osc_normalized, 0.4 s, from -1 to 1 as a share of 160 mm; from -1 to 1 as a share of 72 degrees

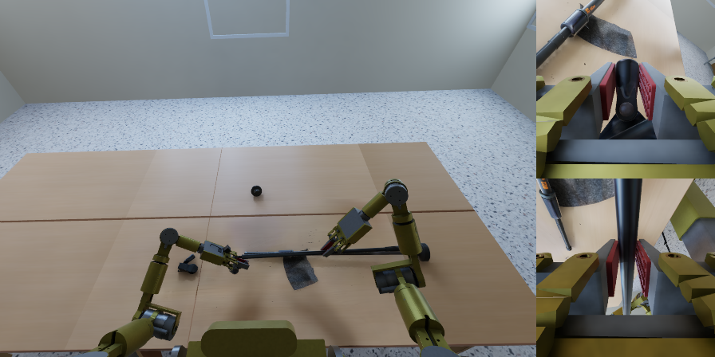R 439 -243 292, -22 59 -77, -97 -16 15, 16. L 474 88 131, -11 -86 -50, -86 -16 48, 21. Camera -71 -44 1213, 70 2 -71, -1 -100 -3

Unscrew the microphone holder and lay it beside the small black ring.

[0.000, 0.000, 0.000, 0.000, 0.000, 0.000, 1.00, 0.134, -0.067, -0.461, 0.155, -0.335, -0.153, 1.00]
